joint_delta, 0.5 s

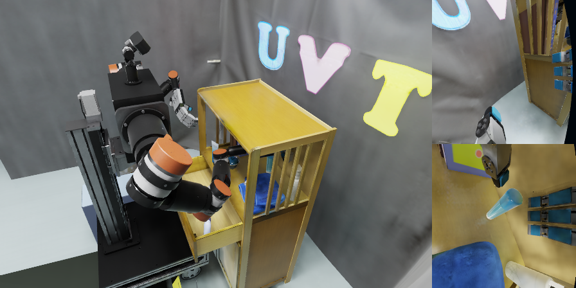R joints 141 -100 4 52 -48 -84 -57, 591 -171 305, 31 29 -91, -66 75 1, 62, tips -99 -56 142, -115 -134 143, -86 -148 140, -60 -166 137. L joints -92 -53 -124 93 -101 -130 -27, 380 477 257, 93 0 -38, 0 -100 0, 144, tips -105 36 147, -157 205 127, -127 221 126, -94 234 127. Camera -69 -1056 1076, 31 76 -56, 93 -38 0

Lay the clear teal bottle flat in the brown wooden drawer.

R497504441461529496562503t500500500i500500500m500501500r500500500 L500500500500500500500501t500500500r500501500
